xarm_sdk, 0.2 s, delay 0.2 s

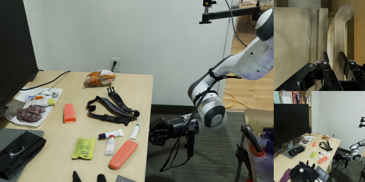R 478 -292 -95, 87 50 -5, 5 1 100, 24. Camera 315 563 631, 18 -84 -51, -98 -21 0
arm.set_servo_cartesian([477.8, -292.5, -94.5, 92.8, -0.7, 119.8])
arm.set_gripper_position(237)

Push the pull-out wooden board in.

arm.set_servo_cartesian([486.8, -290.4, -103.1, 89.9, -0.3, 119.5])
arm.set_gripper_position(238)
